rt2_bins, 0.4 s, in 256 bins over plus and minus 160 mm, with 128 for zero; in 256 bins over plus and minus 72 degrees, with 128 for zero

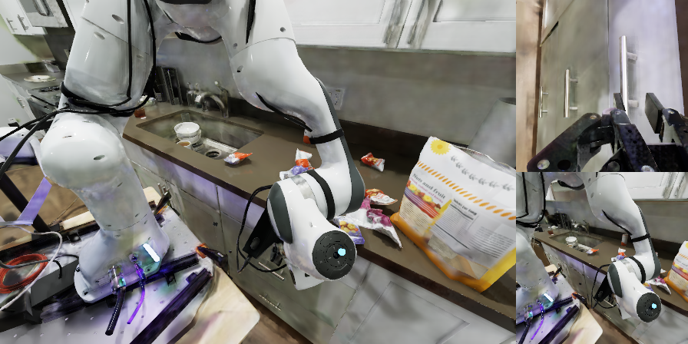R 314 -233 -39, 35 58 -73, 83 17 53, 27. Camera -8 -485 481, 56 60 -57, 73 -68 0

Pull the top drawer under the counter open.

0 129 130 125 129 128 128 176
